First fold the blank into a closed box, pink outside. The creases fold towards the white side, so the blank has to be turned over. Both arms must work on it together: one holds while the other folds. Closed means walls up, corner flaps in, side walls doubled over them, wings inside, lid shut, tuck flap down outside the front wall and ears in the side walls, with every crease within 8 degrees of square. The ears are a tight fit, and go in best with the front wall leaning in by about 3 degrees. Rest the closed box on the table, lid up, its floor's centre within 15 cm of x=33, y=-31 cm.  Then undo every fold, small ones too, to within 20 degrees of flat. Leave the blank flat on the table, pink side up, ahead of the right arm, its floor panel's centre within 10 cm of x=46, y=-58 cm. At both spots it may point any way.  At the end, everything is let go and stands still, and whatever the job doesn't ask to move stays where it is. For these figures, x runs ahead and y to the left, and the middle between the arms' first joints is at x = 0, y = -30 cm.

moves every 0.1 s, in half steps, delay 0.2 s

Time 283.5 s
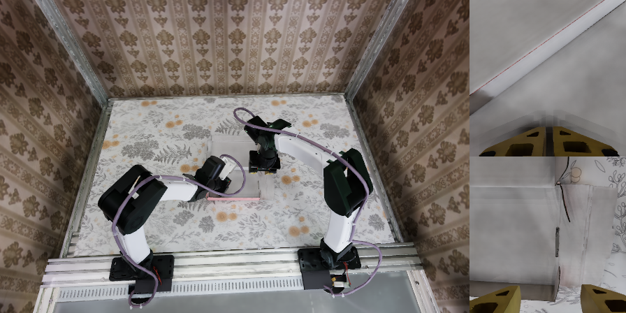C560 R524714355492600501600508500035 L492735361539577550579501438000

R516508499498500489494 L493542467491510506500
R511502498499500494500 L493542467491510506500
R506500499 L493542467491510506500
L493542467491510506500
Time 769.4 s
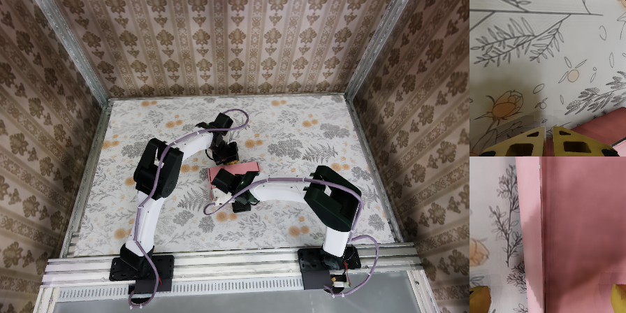C560 R507730344497592538485461591074 L502733378546589504588454511000

R495494506
R496494505
R496494505
R496494505
R496494505
R498496503
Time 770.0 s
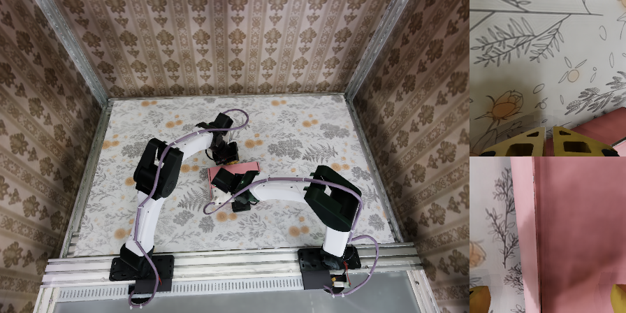C560 R506730344496592539485461591074 L502733378546589504588454511000

R499496502
R500496503
hold
hold
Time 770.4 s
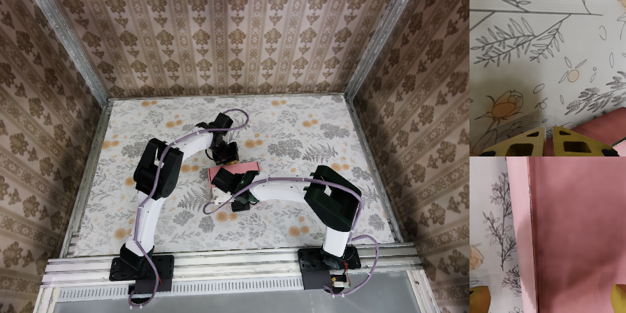C560 R506730344495592539485460591074 L502733378546589504588454511000

hold
R501498506503500500500
R500500510504498501500
R500504510
R500508507
R503512502501496498506
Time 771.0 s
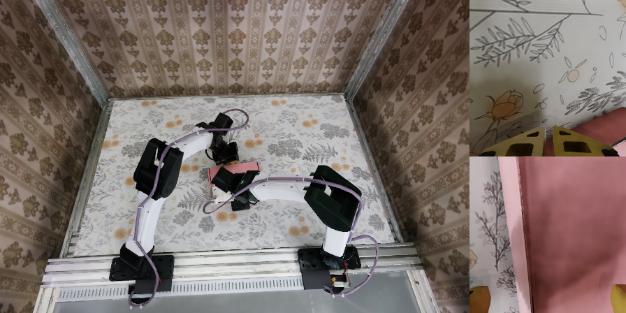C560 R506729346495591541487459590074 L502733378546589504588454511000

R504516498500496497506
R508516496498496496500
R509518494498496493500
R511518498498496493500
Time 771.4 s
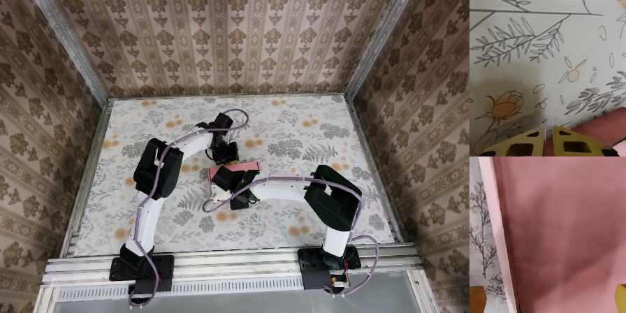C560 R505729347493590542488457589079 L502733378546589504588454511000

R509518504498496493500
R508518509498496493500
R506518512498496493500
R502518514498496493500
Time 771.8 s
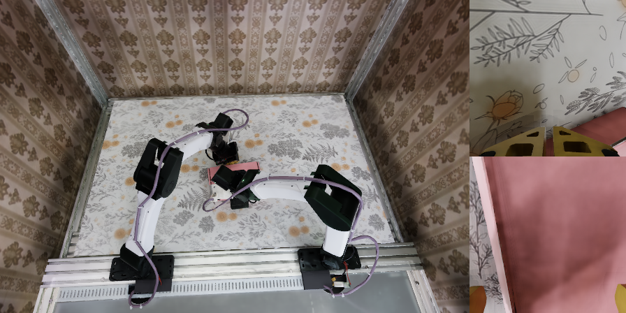C560 R505729348493590543488457589079 L502733378546589504588454511000

R496518515496494495500
R496520515496494495500
R495520516496494495500
R496520515496496495500
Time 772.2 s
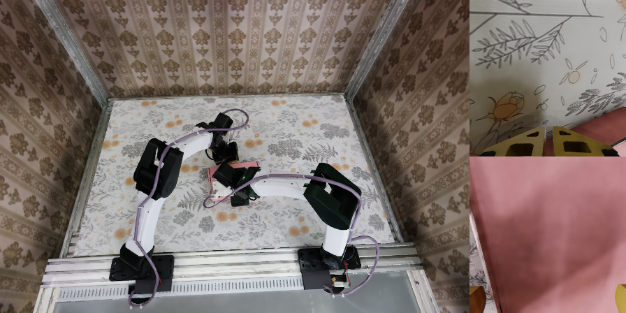C560 R505729350493590543487457589080 L502733379545589505588455511000

R498518513 L502498497
R498516509 L504498495
R498516506 L504498495
R499516504 L504498495
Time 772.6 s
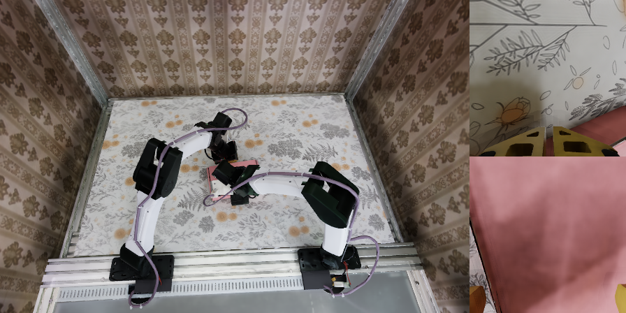C560 R505729351494591542487458590080 L501733380545589506588455512000

R499516504 L504498495
R499512504 L505498496
R499504504 L505498496
R499502504 L504498498
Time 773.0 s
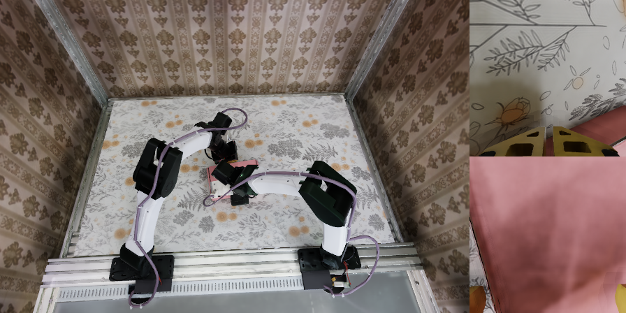C560 R505731351495591541485459590080 L501733380545589506588455512000

L504498498
L504498498
L504498498
L504498498
L504498498
L504498498
L504498498
L504498498
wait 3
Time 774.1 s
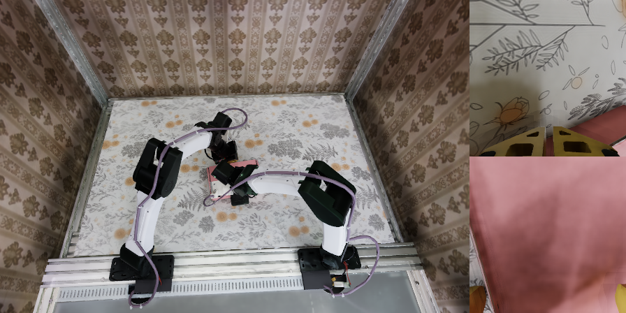C560 R505731351495591541484459590080 L501733380545589505588454512000

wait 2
R500496503
R499492502503502502500
R499488502
R500484503506502502500
R499478502510500503500
R500474500515500504500
R501470498519502504500
R501466498524502505500
R501464496528502506500
R501464496531502509500
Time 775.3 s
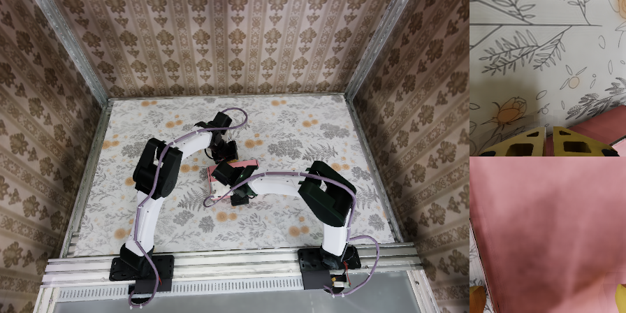C560 R505731351495590543484457589080 L501733380546589505588454512000

R502462494533502510500
R502462497533504510500
R501462496533504510500
R501462496534504511500
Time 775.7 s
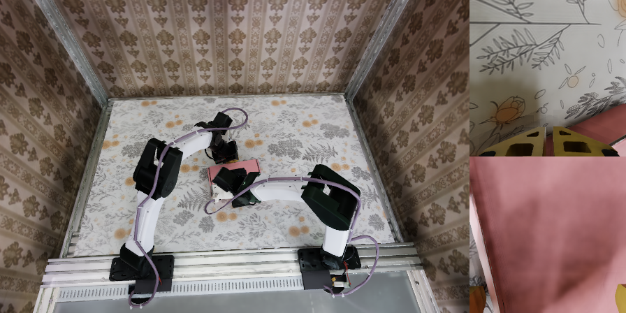C560 R506730351494585552483448584080 L502733380546589505588454511000

R501462496533504513500
R501460496533504513500
R500462493533504513495
R500462493535504514495
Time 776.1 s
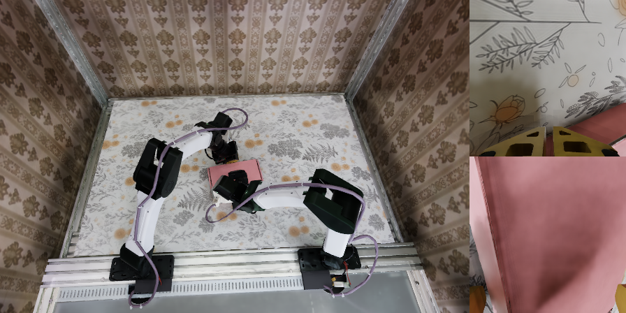C560 R506728350493577563483437576080 L502733379546589505588454511000

R499462492536504515500
R499462492536504515500
R499464492536502515494
R501468488533502513494 L498502503
